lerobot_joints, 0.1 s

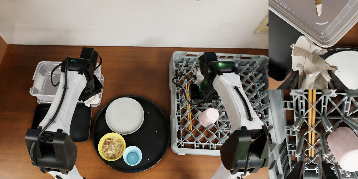R joints 4 110 99 -79 1 6, 364 -223 157, 1 -1 -100, -4 -100 1, 22. L joints -6 108 100 -78 -8 -43, 370 232 178, 9 12 -99, 59 -81 -4, 35. Camera 35 39 913, 44 1 -90, 2 -100 0
{"right_j1.pos": 3.9, "right_j2.pos": 110.1, "right_j3.pos": 98.7, "right_j4.pos": -78.6, "right_j5.pos": 0.8, "right_j6.pos": 5.7, "right_grip.pos": 23, "left_j1.pos": -5.8, "left_j2.pos": 107.7, "left_j3.pos": 99.9, "left_j4.pos": -77.7, "left_j5.pos": -7.7, "left_j6.pos": -42.7, "left_grip.pos": 37}

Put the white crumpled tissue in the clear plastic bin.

{"right_j1.pos": 3.9, "right_j2.pos": 109.9, "right_j3.pos": 98.0, "right_j4.pos": -78.2, "right_j5.pos": 0.6, "right_j6.pos": 5.7, "right_grip.pos": 24, "left_j1.pos": -0.5, "left_j2.pos": 109.5, "left_j3.pos": 107.0, "left_j4.pos": -78.2, "left_j5.pos": -10.4, "left_j6.pos": -27.7, "left_grip.pos": 6}
